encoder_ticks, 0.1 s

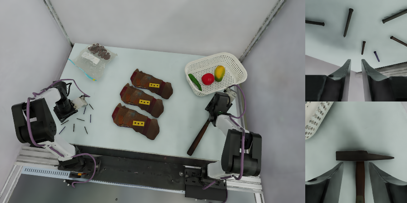R joints -4 90 41 4 17 20, 367 -366 57, 65 -33 -68, -49 -87 -4, 46. L joints 22 99 55 -46 -11 68, 222 467 36, -6 18 -98, -72 -69 -8, 19. Camera -91 -43 955, 46 3 -89, 10 -99 2
2005,3076,2512,2090,2242,2274,46,2296,3169,2671,1525,1921,2823,19

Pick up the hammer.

2002,3094,2514,2071,2234,2270,47,2296,3169,2671,1525,1921,2823,18
